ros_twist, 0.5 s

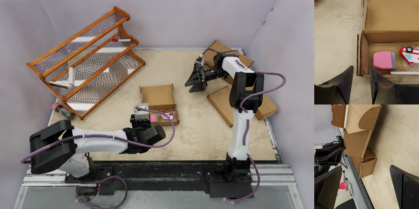R 419 -160 87, -2 91 -41, 16 -41 -90, 84. L 232 80 81, 91 8 -41, 8 -100 -1, 28. Camera -114 13 861, 48 -1 -88, 0 -100 1

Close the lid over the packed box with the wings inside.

right_twist: {linear: {x: -0.007, y: 0.014, z: -0.034}, angular: {x: 0.05, y: 0.05, z: 0.01}}
right_gripper: {position: 0.084}
left_twist: {linear: {x: 0.001, y: 0.000, z: 0.000}, angular: {x: -0.01, y: -0.01, z: 0.01}}
left_gripper: {position: 0.028}
